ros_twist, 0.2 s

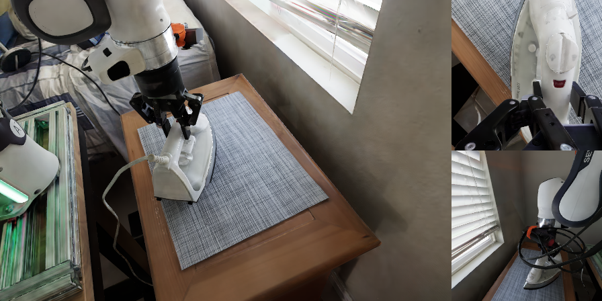R 310 -58 155, -1 1 -100, 83 -56 -1, 35. Camera 286 -488 538, 17 65 -74, 91 -40 -13

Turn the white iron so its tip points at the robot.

twist: {linear: {x: -0.002, y: -0.001, z: 0.001}, angular: {x: 0.00, y: 0.00, z: 0.00}}
gripper: {position: 0.000}
